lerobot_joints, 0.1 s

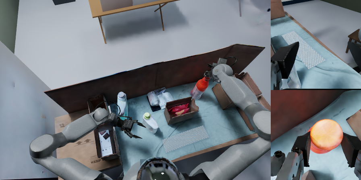R joints -113 -42 62 72 153 -37 34, 665 -484 308, 46 -19 -87, -37 -93 0, 42. L joints 149 31 -90 -106 -69 -21 58, 292 19 269, -36 -89 -27, -93 37 0, 74. Camera 57 55 1307, 47 0 -88, -5 -100 -2
{"right_j1.pos": -112.7, "right_j2.pos": -42.4, "right_j3.pos": 62.1, "right_j4.pos": 71.9, "right_j5.pos": 152.9, "right_j6.pos": -36.8, "right_j7.pos": 33.5, "right_grip.pos": 42, "left_j1.pos": 148.7, "left_j2.pos": 31.1, "left_j3.pos": -90.5, "left_j4.pos": -106.1, "left_j5.pos": -68.6, "left_j6.pos": -20.8, "left_j7.pos": 57.8, "left_grip.pos": 76}

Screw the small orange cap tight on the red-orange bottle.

{"right_j1.pos": -112.7, "right_j2.pos": -41.1, "right_j3.pos": 62.1, "right_j4.pos": 71.6, "right_j5.pos": 146.9, "right_j6.pos": -39.5, "right_j7.pos": 27.5, "right_grip.pos": 0, "left_j1.pos": 148.7, "left_j2.pos": 31.1, "left_j3.pos": -90.5, "left_j4.pos": -106.1, "left_j5.pos": -68.6, "left_j6.pos": -20.8, "left_j7.pos": 57.8, "left_grip.pos": 77}
